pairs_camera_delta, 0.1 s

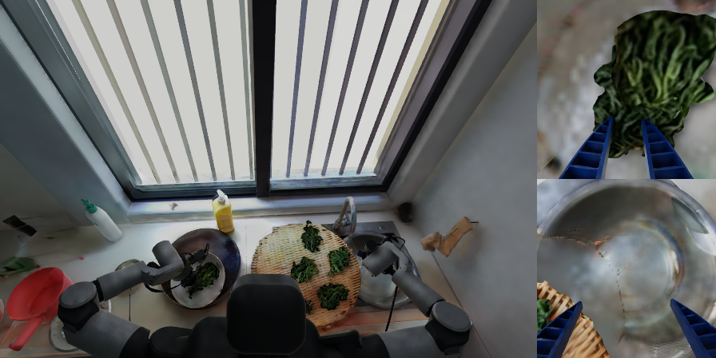R 478 384 1113, 31 35 88, 79 42 -44, 100. L -336 440 1086, 5 58 81, 78 49 -40, 31. Camera 1367, 1 -69 -73

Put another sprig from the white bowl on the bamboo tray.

R: position x=+0 y=+0 z=+0 rotation rx=+0.0 ry=+0.1 rz=+0.0 grip=-1 | L: position x=+3 y=-15 z=-14 rotation rx=+0.0 ry=+0.1 rz=+0.0 grip=-6
